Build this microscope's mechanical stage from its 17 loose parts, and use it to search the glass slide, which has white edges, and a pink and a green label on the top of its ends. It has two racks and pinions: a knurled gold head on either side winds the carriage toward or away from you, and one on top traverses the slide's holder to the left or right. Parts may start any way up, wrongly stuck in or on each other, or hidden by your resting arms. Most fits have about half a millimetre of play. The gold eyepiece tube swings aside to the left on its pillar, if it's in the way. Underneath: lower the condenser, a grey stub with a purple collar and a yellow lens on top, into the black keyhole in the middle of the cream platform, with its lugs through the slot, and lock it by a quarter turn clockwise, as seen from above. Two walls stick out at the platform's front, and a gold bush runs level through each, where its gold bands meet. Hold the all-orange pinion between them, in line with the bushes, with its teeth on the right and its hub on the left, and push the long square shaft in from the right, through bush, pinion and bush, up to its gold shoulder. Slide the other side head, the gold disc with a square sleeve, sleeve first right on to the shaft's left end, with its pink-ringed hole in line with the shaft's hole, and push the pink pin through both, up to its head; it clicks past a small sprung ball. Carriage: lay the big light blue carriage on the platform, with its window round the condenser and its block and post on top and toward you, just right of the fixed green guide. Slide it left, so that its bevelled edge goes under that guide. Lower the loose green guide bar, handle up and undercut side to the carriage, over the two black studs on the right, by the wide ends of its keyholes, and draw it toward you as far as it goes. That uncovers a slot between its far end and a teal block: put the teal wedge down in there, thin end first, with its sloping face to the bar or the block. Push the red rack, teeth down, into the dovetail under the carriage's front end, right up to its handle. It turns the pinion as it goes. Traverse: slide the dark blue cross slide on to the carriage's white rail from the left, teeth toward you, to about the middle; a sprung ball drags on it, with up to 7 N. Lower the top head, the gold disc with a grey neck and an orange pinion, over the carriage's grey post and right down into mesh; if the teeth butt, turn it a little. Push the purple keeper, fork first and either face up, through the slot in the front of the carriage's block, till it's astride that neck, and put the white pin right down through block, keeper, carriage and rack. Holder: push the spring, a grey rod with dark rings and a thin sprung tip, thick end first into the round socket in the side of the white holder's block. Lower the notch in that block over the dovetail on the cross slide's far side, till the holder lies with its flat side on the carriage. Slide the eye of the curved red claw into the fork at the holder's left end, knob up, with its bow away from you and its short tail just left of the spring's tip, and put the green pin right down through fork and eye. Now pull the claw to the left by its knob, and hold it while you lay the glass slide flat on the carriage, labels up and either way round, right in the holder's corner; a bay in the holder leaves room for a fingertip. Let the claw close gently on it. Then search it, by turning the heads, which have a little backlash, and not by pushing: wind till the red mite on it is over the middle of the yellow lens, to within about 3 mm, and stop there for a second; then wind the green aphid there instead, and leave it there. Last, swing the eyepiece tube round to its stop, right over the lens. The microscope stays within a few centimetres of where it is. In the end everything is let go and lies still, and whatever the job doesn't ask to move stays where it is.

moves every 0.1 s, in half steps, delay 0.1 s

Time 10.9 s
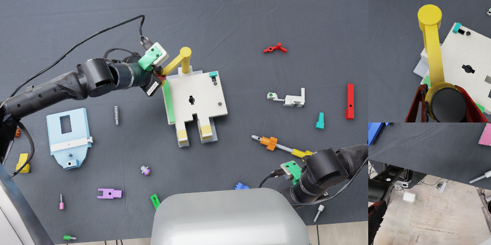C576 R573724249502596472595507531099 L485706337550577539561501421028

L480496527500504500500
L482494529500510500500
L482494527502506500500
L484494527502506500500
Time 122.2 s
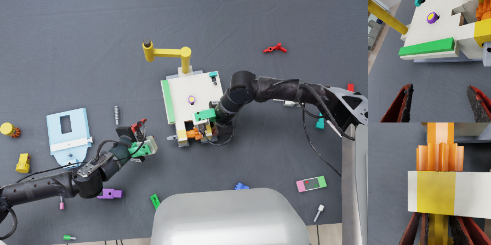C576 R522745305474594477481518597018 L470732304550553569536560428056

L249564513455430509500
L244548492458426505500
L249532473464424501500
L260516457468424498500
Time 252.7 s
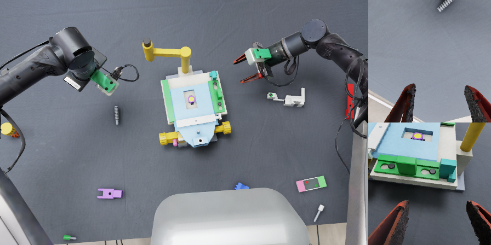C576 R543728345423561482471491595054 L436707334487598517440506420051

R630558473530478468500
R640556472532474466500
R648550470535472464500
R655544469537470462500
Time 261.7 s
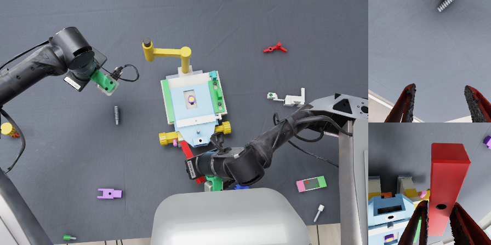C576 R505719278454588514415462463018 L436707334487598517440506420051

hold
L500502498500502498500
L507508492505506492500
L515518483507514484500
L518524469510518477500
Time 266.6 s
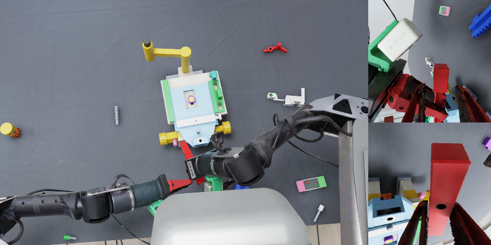C576 R504719278454588514416462462018 L504716263590535524470593478032

L510510507
L510508505
L508510507
L508508507
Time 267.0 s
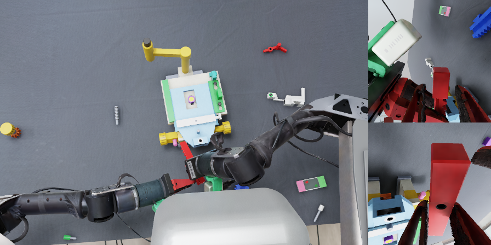C576 R504719278454588514416462462018 L506717264590535524470593478032

L508508507
L506508506
L506508506
L504508506
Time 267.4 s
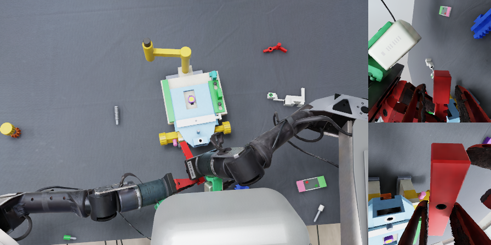C576 R504719278454588514416462462018 L507717264590535524470593478032

L506508504
L504508504
L504508504
L504508506
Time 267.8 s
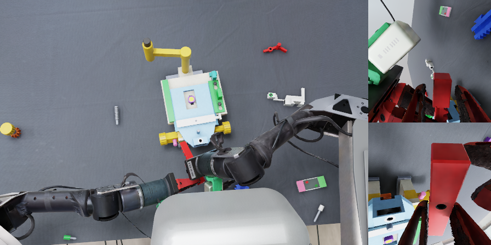C576 R504719278454588514416462462018 L508718264591535524470593478032

L504508506
L504506506
L504506506
L504508506
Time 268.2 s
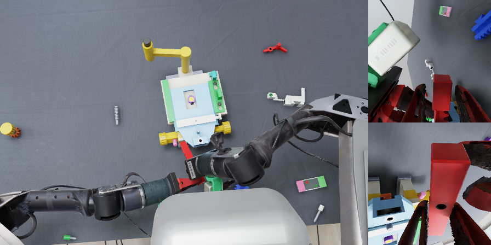C576 R504719278454588514416462462018 L509718264590535524470593478032

L504508506
L504508506
L502506506
L500506506
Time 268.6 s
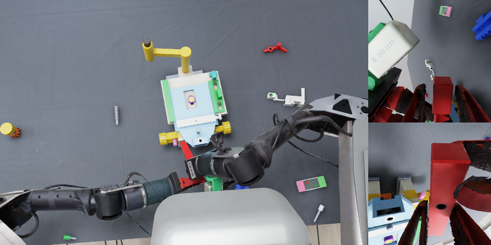C576 R504719278454588514416462462018 L510719265590535524470593478032

L500506504
L500504504
L500504504
L498504504
hold
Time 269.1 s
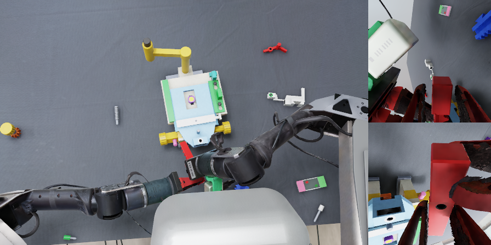C576 R504719278454588514416462462018 L510719265590536524469593478032

hold
hold
L500500500498500502469
L500500500498500502469
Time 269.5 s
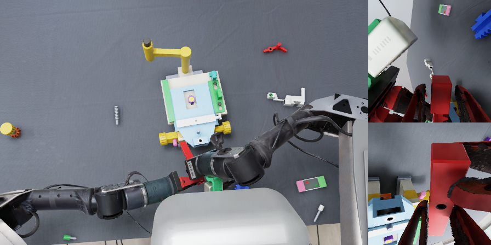C576 R504719278454588514416462462018 L510719265590536525469593478025

L500498500500500500483
L500500500500500500483
L500500500500500500483
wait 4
R500500500500500500537
R500500500500500500538
R500500500500500500530
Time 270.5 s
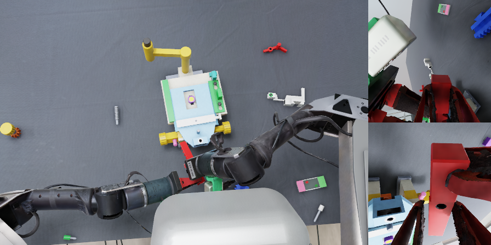C576 R504720278454588514416462462035 L510720265590536525469592478018

R500500500500500500510
hold
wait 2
R506488498
R510478497
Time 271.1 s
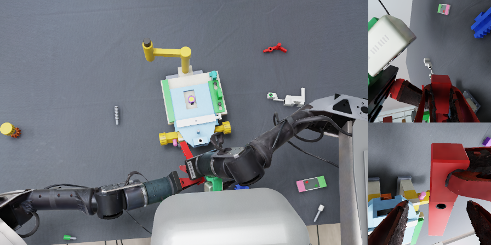C576 R505719278454588513415462463055 L510720265590536525469592478018

R514472497
R514470495
R516470495
R510480497
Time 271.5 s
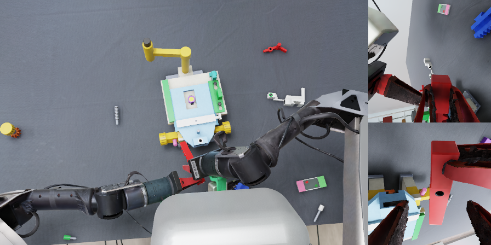C576 R507715277454588513415462463055 L510720265590536525469592478018

R510482497
R513478493
R516470495
R516470495
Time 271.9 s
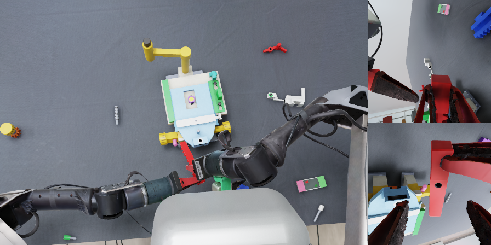C576 R509711277454588513415462463055 L510720265590536525469592478018

R516470495
R510482495
R504492498
hold
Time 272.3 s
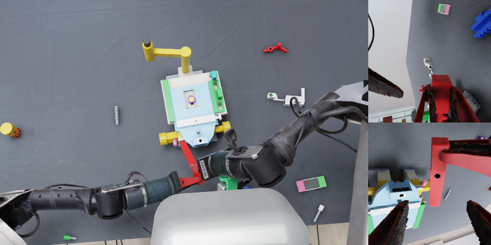C576 R511706277454588514415462463055 L510720265590536525469592478018

R500500496
R500500494
R500500496
R500500496
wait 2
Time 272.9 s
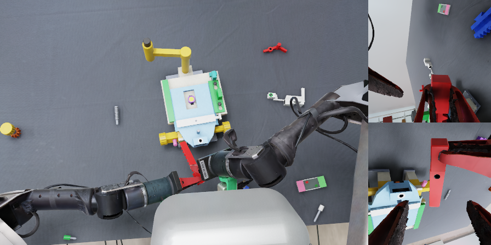C576 R511706276454588514415462463055 L510720265590536525469592478018

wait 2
R509502515500506500500
R534504553500522498500
R573506605500544496500
R618508649500562494500
R663510664500574494500
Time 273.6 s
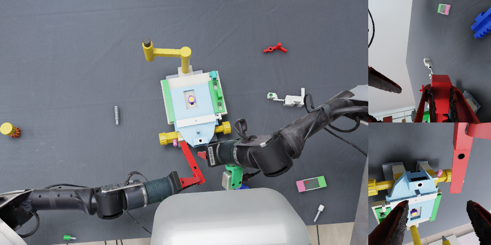C576 R520707288458589521410463478055 L510720265590536525469592478018

R697508660502580494500
R717504637503578492500
R711502605500572494500
R683500573500558494500
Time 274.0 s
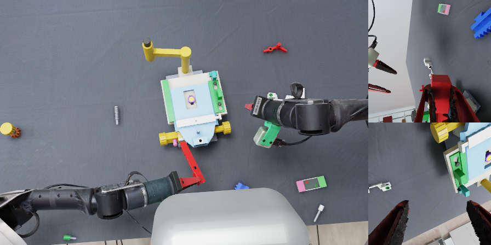C576 R554709315476590537409466524055 L510720265590536525469592478018

R623500541500538496500
R559498518500518498500
R520498507
R508498505
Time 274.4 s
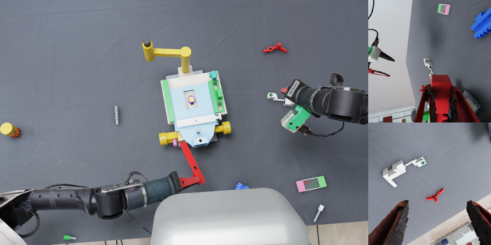C576 R574709322486590541416467543055 L510720265590536525469592478018

R506498504
R506498504
R506498504
R504500504
R504500502
hold
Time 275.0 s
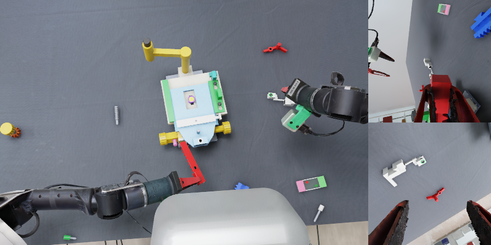C576 R574709322486590541416467543055 L510720265590536525469592478018

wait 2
L502498502500500498490
L510498507503502492490
L517498513507504484490
L523500516512504479490
L526504508512508475490
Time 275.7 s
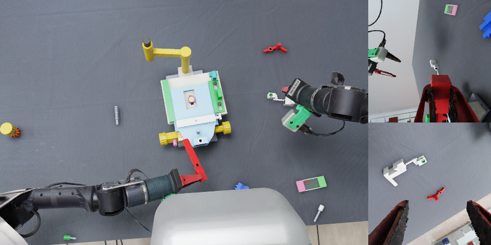C576 R575709322486590541416467543055 L512718268593526524478596483018

L526510496512512473490
L523516486512516475490
L520522475513520479490
L516526467511520481490
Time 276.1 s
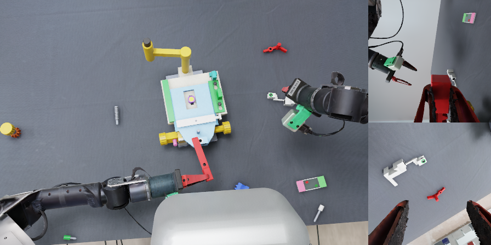C576 R575709322486590541416467543055 L516720267598509517493599492018

L513528463509520485490
L508526466507516490490
L506518478502510494490
L503510488
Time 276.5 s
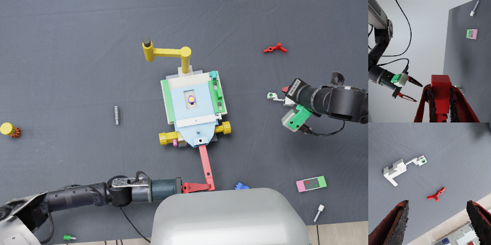C576 R575709322486590541416467543055 L518724261600499505501600500018

L502504494
hold
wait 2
L502520500
L502562502
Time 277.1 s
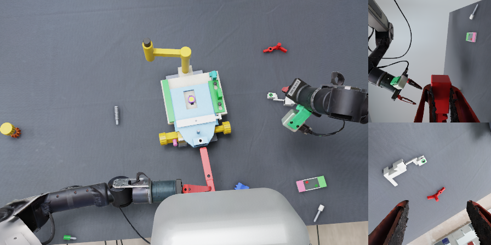C576 R575709322486590541416467543055 L518725260600498504502600500018

L502594500
L504582494
L507540492
L506508496
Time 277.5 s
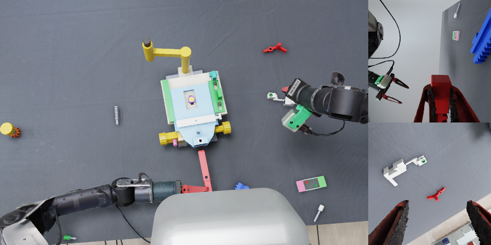C576 R575709322486590541416467543055 L517740260600499504501600500018

hold
hold
hold
hold
L498500506
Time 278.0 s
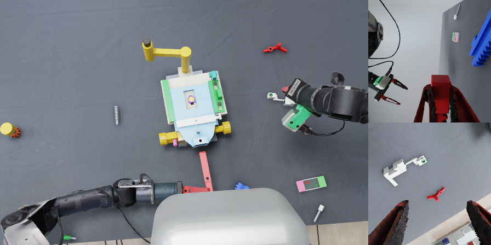C576 R575709322486590541416467543055 L518740260600498504502600499018

L495500516502500500490
L495500520
L497496516
L499496508
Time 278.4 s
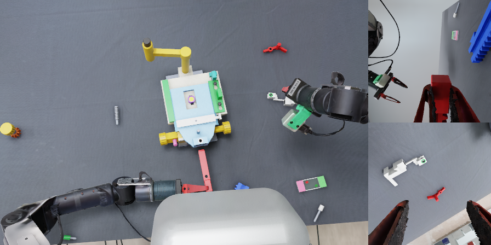C576 R575709322486590541416467543055 L517741262600498504502600500018

L500498504
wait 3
L500496504502500500490
L502496504
L502496502
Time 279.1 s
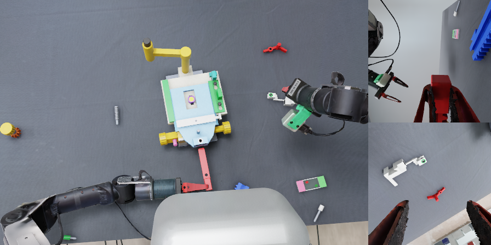C576 R575709322486590541416467543055 L517740263600498504502600501018

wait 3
L500500502
L498502504502498500490
L498502506
L498502504
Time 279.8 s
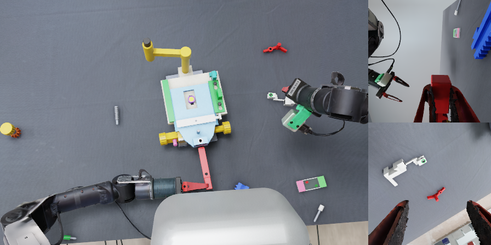C576 R575709322487590541416467543055 L517740263600498504502600501018

L498502506
L498502506
L498500506
L500500506
